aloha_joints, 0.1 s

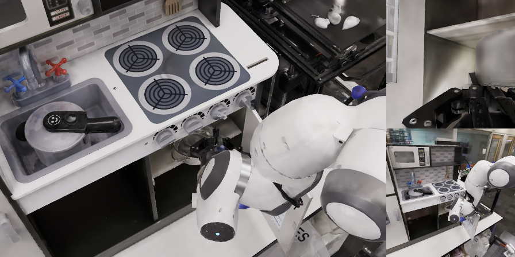R joints 19 33 -10 -124 -113 127 158, 642 -54 340, 67 -65 -36, 69 72 -1, 5. Camera 163 470 1344, 43 -40 -81, -68 -73 0
[0.338, 0.580, -0.171, -2.161, -1.974, 2.213, 2.756, 0.06]

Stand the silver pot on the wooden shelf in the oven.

[0.251, 0.667, -0.133, -2.034, -2.034, 2.264, 2.731, 0.00]
